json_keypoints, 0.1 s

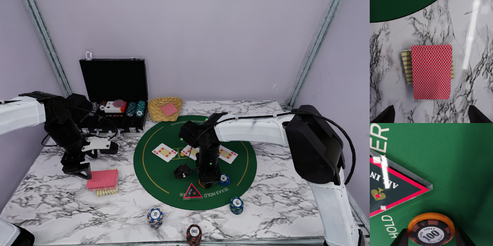R 256 -86 20, 0 -2 -100, 99 13 -1, 48. L 244 288 106, 1 -18 -98, -99 -11 1, 79. Camera -160 -6 637, 76 0 -65, 0 -100 1
{"right": {"points": [256.6, -83.9, 140.5, 222.5, -90.0, 20.7, 289.8, -81.4, 20.3]}, "left": {"points": [242.5, 309.2, 223.9, 194.7, 282.3, 106.3, 292.6, 293.6, 105.3]}}

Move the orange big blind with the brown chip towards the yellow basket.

{"right": {"points": [255.2, -85.1, 135.6, 223.2, -90.7, 15.6, 287.1, -82.7, 15.5]}, "left": {"points": [242.5, 309.2, 223.9, 194.2, 282.2, 106.3, 293.1, 293.6, 105.3]}}
